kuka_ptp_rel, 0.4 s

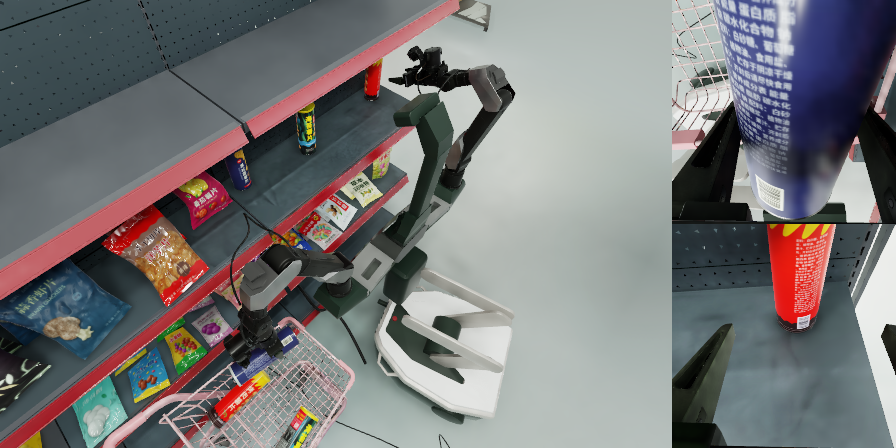R joints -11 76 -47 -11 4 -3, 361 -389 174, 93 -7 -37, -8 -100 0, 91. L joints 84 126 -51 18 4 4, 2 621 -134, -12 -4 -99, 98 -15 -11, 65. Camera -347 709 985, 40 -41 -82, -72 -70 0

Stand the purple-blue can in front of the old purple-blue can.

R: GRIP(91.8)
L: PTP_REL {A1 -17.04, A2 -27.79, A3 23.33, A4 -12.84, A5 1.15, A6 -0.70}
L: GRIP(25.1)
